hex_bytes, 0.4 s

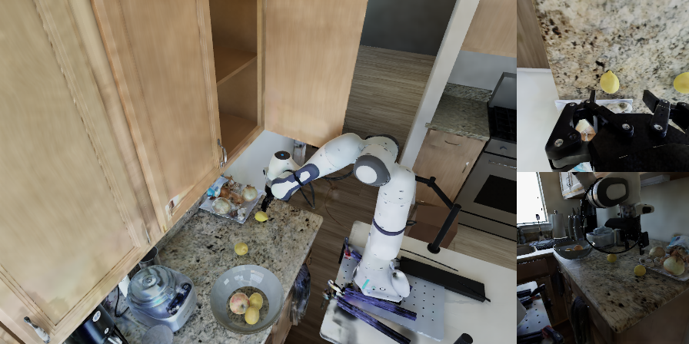R 46 1137 1111, -16 98 8, -43 0 -90, 86. Camera 1273, 0 64 77, 100 0 0

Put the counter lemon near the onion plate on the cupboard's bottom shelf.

80980587D800800800043
